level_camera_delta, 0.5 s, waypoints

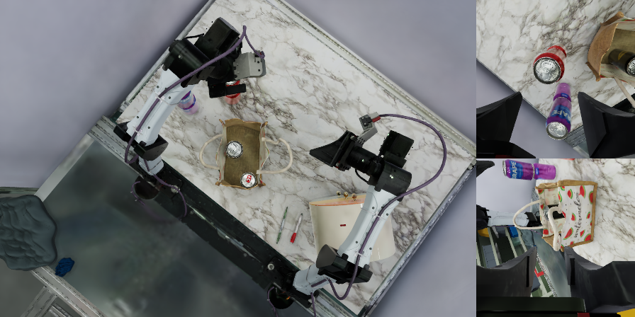R 222 935 92, -71 50 50, 55 84 -6, 41. L -39 905 301, 43 89 14, 10 11 -99, 82. Camera 1204, 0 100 8, 100 0 0

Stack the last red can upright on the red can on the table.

R500501500500500500499 L493491495501499499501
